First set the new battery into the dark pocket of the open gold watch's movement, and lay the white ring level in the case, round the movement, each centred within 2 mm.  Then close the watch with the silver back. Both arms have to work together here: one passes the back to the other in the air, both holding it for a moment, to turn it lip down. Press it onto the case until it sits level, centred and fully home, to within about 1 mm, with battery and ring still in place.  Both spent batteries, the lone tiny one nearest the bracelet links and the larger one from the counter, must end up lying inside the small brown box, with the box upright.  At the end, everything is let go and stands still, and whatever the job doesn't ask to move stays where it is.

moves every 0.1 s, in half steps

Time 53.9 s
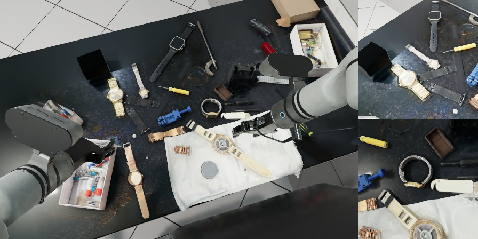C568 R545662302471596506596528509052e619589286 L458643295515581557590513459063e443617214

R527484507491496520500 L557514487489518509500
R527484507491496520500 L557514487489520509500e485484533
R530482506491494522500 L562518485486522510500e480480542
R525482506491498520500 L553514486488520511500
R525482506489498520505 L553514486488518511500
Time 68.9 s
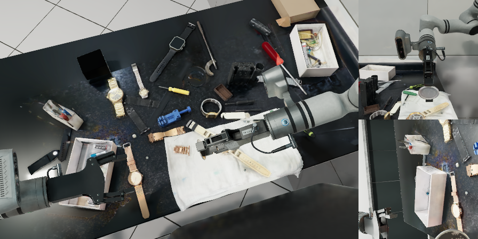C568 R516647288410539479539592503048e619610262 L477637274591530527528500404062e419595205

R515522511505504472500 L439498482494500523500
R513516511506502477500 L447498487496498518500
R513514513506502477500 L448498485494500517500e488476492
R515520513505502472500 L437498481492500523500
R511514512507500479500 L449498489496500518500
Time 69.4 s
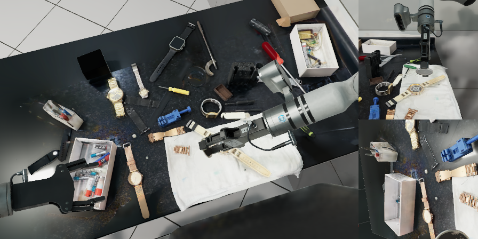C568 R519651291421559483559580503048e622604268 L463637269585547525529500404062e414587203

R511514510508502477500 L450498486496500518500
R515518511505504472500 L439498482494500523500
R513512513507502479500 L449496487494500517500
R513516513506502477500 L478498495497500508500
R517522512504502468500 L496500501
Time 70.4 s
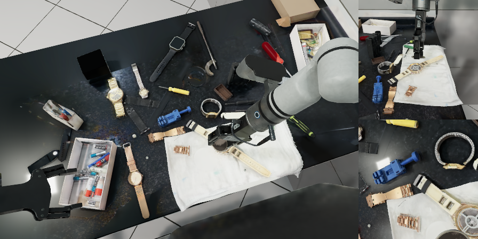C568 R529663297464593494593536500048e609593290 L453636266578558523528500404062e412580202

R511520512507502465500
R509522511506500468500
R510522509504500476500
R506520508502502482500
R504516506503502484500
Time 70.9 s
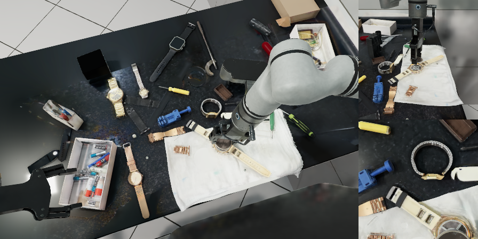C568 R532669300488599498599512499048e595591297 L453636267578558523529500404062e412580202

R501514503502500486500
R502512501501500490500
R499510502501502490500e475508498
R501512503501502490500
R497510501501500492500
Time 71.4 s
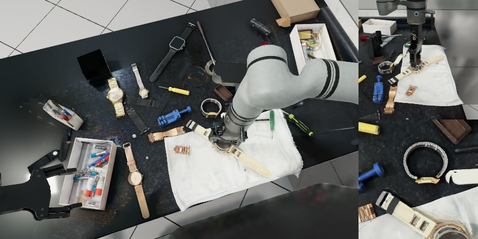C568 R533672301498600499600502497048e588592297 L453636267578558523529500404062e412580202

R502508501503500492500
hold
hold
hold
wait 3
R498506499
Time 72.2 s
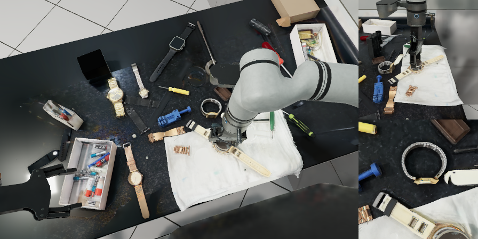C568 R533673301500600500600500497048e585592298 L453636267578558523529500404062e412580202

R498512499
R499512497
R501512498
R501514498
R502510501
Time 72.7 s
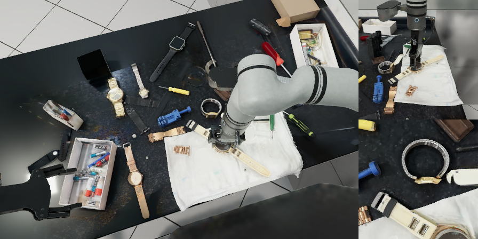C568 R533675300500600501600500498048e585593297 L453636267578558523529500404062e412580202

R500504500
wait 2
R503504499
R503508499
R502510501
R502508501
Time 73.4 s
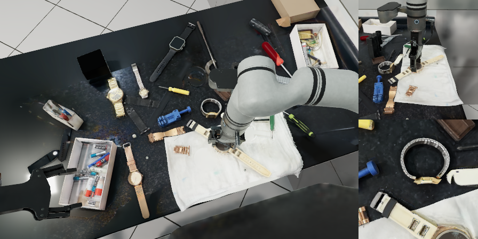C568 R533677300500600500600500498048e585593297 L453636267578558523529500404062e412580202

R500506500
R500506500
R500504500
R500504500
R500504500
R500504500
R500504500
R500504500
R500504500
R500504500
R500504500
R500504500
R500504500
R500502500500500500514
R500500500500500500510
R500500500500500500506
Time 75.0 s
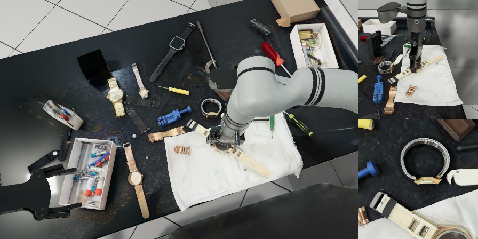C568 R533677301500600500600500498058e585594297 L453636267578558523529500404062e412580202

hold
R500490500
R500480500
R499482502499502502460
R499492502499502502460
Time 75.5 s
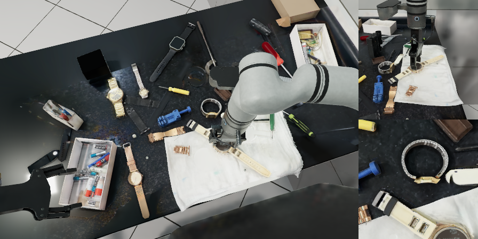C568 R533674300500600500600500498035e585593297 L453636267578558523529500404062e412580202

R500498500500500500470
R500500500500500500489
hold
hold
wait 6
R500506500
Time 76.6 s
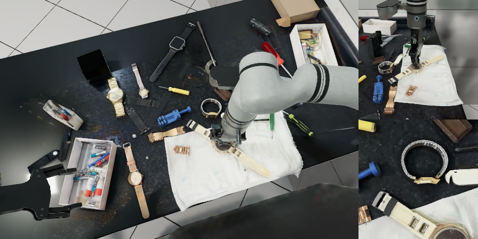C568 R533674300500600500600500497015e586593297 L453636267578558523529500404062e412580202

R502512501
R504514501
R502512501
R500514500
R501510498
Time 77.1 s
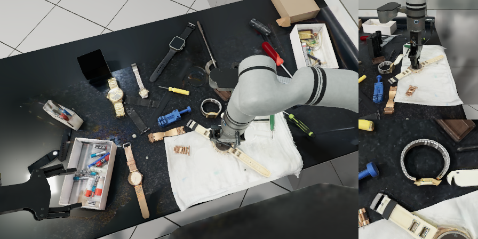C568 R533677301500600500600500497015e585593297 L453636267578558523529500404062e412580202

R503504499
R503504499
R503504499
R503504499
R503504499
R503504499
R503504499
R503504499
R503504499
R503504499
R503504499
R503504499
R496486499
R491468497
R467462498500492500500
R454470498502484501500
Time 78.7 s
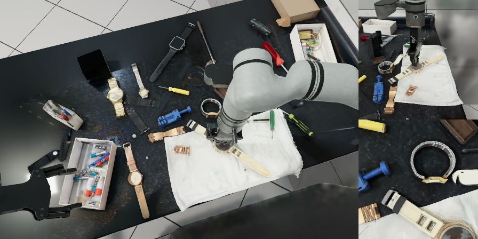C568 R531672301500600500600500499015e583591298 L453636267578558523529500404062e412580202

R448482491503472503500
R451494490505464504500
R452500493505464504500
R451500494506464502500
R451500494506464502500
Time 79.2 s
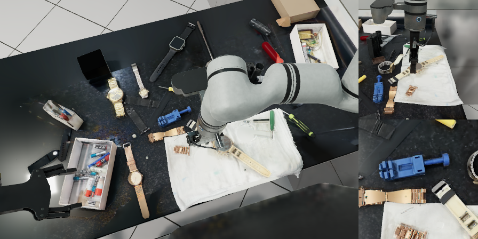C568 R518670299497600503596502528015e573589298 L453636267578558523529500404062e412580202

R450500492505462504500
R452500493505462504500
R452500493505464504500
R452500493506464502500
R452500493506462502500
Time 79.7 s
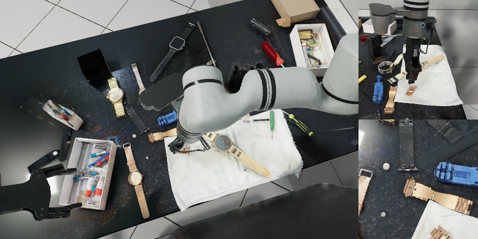C568 R504670297492599506578503562015e563586297 L453636267578558523529500404062e412580202

R451500490505462504500
R453500491505464504500
R453500491505464504500
R453500491505464504500
R453504491506464502500
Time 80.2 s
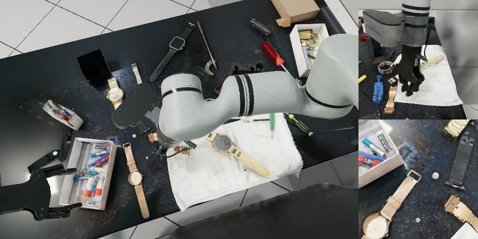C568 R492670296486599507553501585015e556584294 L453636267578558523529500404062e412580202

R453506491506464502500
R457510490502476501500
R466514493500490500500
R471514492
R484508492
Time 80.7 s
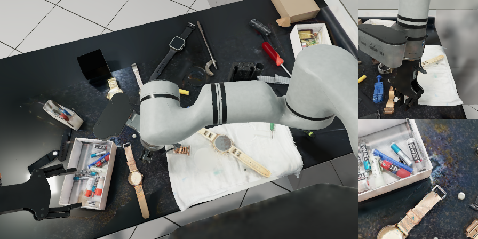C568 R484673295484599507541500591015e549584290 L453636267578558523529500404062e412580202

R485506493
R487508496e485488495
R485510493e485486495
R488508498
R488508498
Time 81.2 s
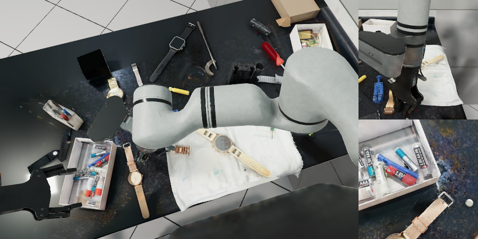C568 R480675294484599507541500591015e545582288 L453636267578558523529500404062e412580202

R489510496
R489508496
R493504496
R497500495e499492504
Re501492504
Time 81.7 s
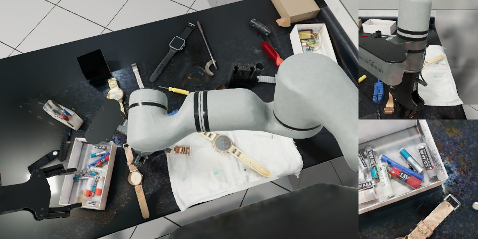C568 R479676293484599506540501592015e543582286 L453636267578558523529500404062e412580202

hold
hold
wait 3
R502508501
R503516497
R506520496
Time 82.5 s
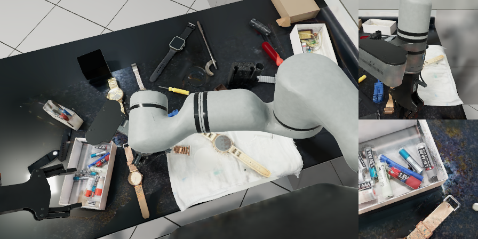C568 R479677293484598507540500592015e543582286 L453636267578558523529500404062e412580202

R506518496
R505514497
R503514497
R503516497e497494501
R503514499e497492501
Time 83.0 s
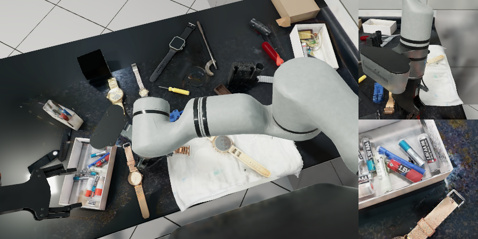C568 R480681292484599507540500592015e543583286 L453636267578558523529500404062e412580202

hold
hold
hold
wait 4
R501502496500500500495
R501504496500500500495
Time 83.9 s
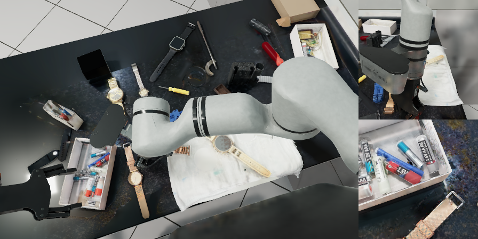C568 R479681293484598507540500592012e543582286 L453636267578558523529500404062e412580202

R501502496500500500495
R501502498500500500495
R501500498500500500495
R502500501500500500495
R501500503500500500495
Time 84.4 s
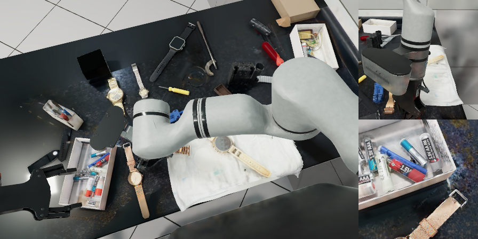C568 R479682292484599507540500592005e543583286 L453636267578558523529500404062e412580202

R501500503500500500495
R501500503500500500509
hold
hold
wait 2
R500488500
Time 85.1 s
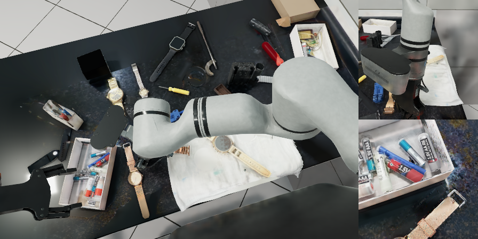C568 R480682292484598507540500592005e543583286 L453636267578558523529500404062e412580202

R500478500
R505458510
R515442518
R527448534502512501500
R537462542500522500500
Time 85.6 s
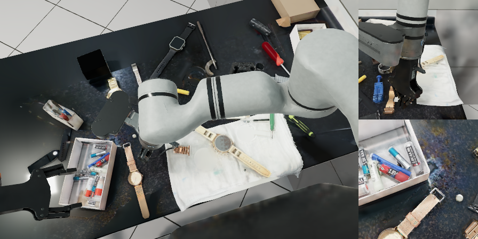C568 R484671296485599508544500590005e548577292 L453636267578558523529500404062e412580202

R548482547500530500500
R551494550499536502500
R555500552500536500500
R554498554501538498500
R554498554503538499500
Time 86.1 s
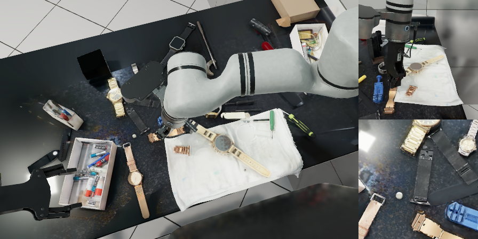C568 R497670309488599512571500570005e559576298 L453636267578558523529500404062e412580202

R555500552502538501500
R555500552500536500500
R555500552500536500500
R553500551500538500500
R553498551500538500500
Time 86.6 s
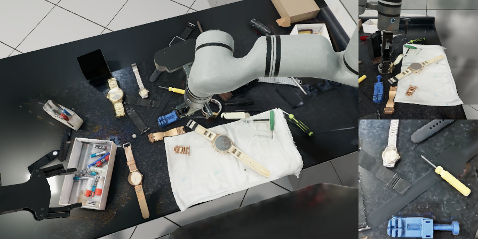C568 R511670322493599516591500542005e568576302 L453636267578558523529500404062e412580202

R553498551500540500500
R553498551500538500500
R551498550500538500500
R551498550500540500500
R548502545499538502500
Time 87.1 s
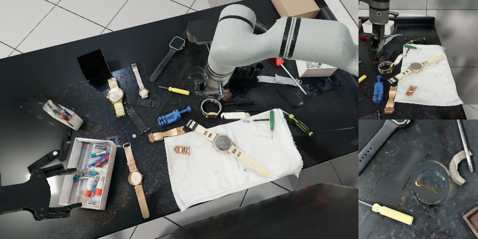C568 R525670335499598517600500508005e574575303 L453636267578558523529500404062e412580202

R542504539499534502500
R527504526500522500500
R517510518499510502500
R514516515
R514518515
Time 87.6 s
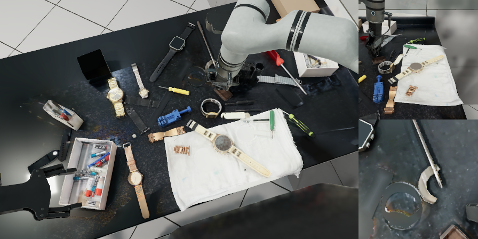C568 R533673342501598517600500494005e576577303 L453636267578558523529500404062e412580202

R504510508
R501510503
R501512503
R503514503
R501512503
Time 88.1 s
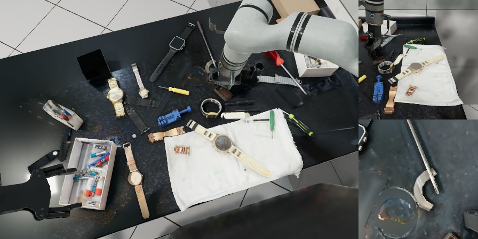C568 R534675344501598517600500494005e577578303 L453636267578558523529500404062e412580202

R503512503
R503512503
R501510503
R499504502
R498502499
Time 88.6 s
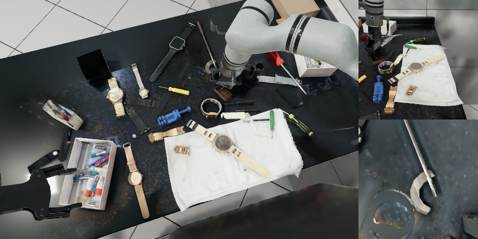C568 R535677345501599517600500494005e576579302 L453636267578558523529500404063e412580202

hold
hold
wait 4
R498498499500500500514
R498498499500500500509
R498498499500500500505
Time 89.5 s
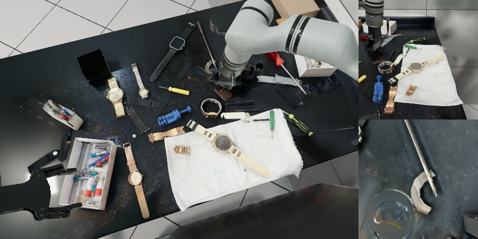C568 R535677345501599517600500494015e576579302 L453636267578558523529500404063e412580202

hold
hold
hold
R489482494
R478464489
R459460482502494501511
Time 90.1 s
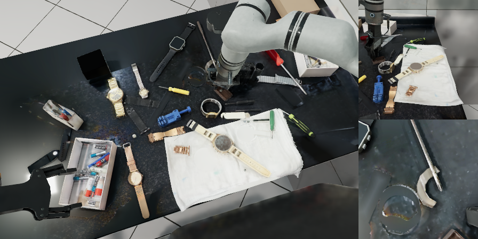C568 R532673342501599517600500495017e575577303 L453636267578558523529500404063e412580202

R447468476502490501511
R461482483502492501507
R456494479504482501500
R446498474504472501500
R454500479503478503500
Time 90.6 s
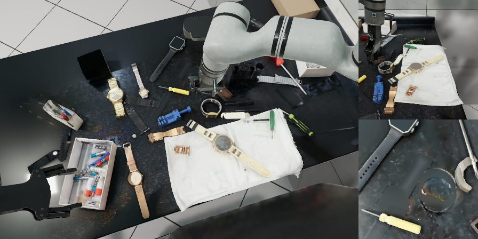C568 R521670337498598519600501509025e570575302 L453636267578558523529500404063e412580202

R458500480504478501500
R449500475506472502500
R454500479503478503500
R458500480504478501500
R447500476506472502500
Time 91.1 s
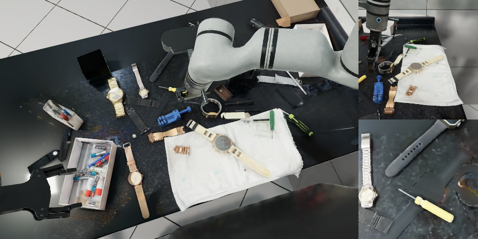C568 R509670331491597521595502531025e566576301 L453636267578558523529500404063e412580202

R453500476503478503500
R457500477504478501496e480514489
R446500474506470502500e473514487
R455502477501478503500
R458500480504480501500
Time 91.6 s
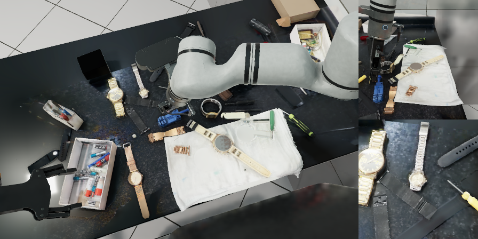C568 R497670324485597522586502551022e560578298 L453636267578558523529500404063e412580202

R446500474506472502500
R453500476503478503500
R458500480503480503500
R446500474504470501500
R456500475502478501500
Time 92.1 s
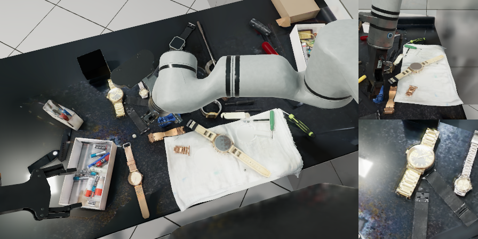C568 R485670318479596521572501569022e553578295 L453636267578558523529500404063e412580202

R456502475501482503495
R453504478503476503495
R456504475503480503500
R466508480501494503500
R471512486
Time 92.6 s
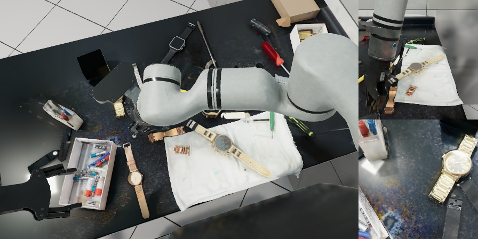C568 R475672313475595520563500578018e547579291 L453636267578558523529500404063e412580202

R473512485
R483508488
R486506491
R487506496
R484508491
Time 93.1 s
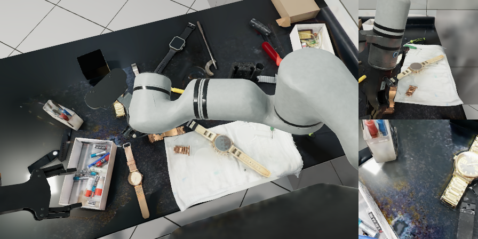C568 R472674311475595520563500578018e542580287 L453636267578558523529500404063e412580202

R486508491
R486508491
R485506493e480494483
R488504492e484492486
R494500498
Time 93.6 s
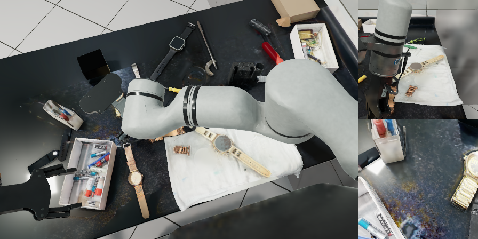C568 R469675310475595520563501578018e539580284 L453636267578558523529500404063e412580202

hold
hold
hold
R503508499
R503516497
R504518493
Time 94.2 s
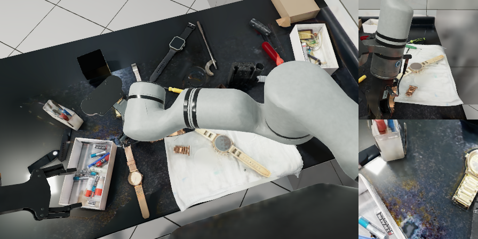C568 R469677309475595520562501578018e539581283 L453636267578558523529500404063e412580202

R504516493
R503512497
R503512499
R502516501
R502512501
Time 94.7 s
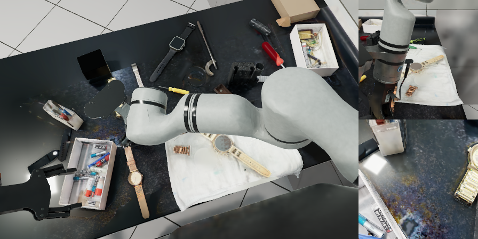C568 R470680309475595520562500578018e539582282 L453636267578558523529500404063e412580202

R501506498
hold
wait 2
R501502498500500500495
R501504498500500500495
R501504498500500500495
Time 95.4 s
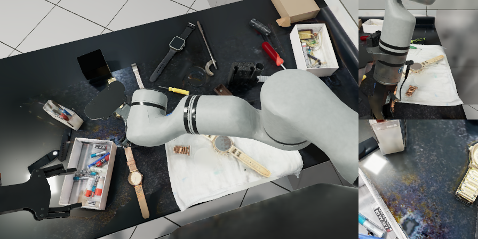C568 R470681308475595520562500578013e539583282 L453636267578558523529500404063e412580202

R503502499501500498495
R503502499500500500495
R501502496498498499495
R502502501498500499495
R502502501500502500495
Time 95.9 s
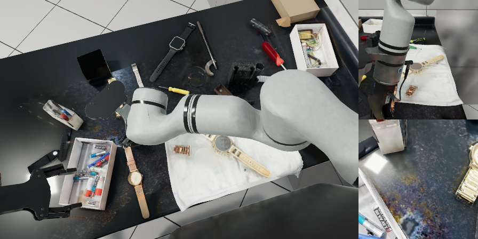C568 R470681309475595519562501578009e539583282 L453636267578558523529500404063e412580202

R501502498501500498509
hold
hold
R503500497
R503500497
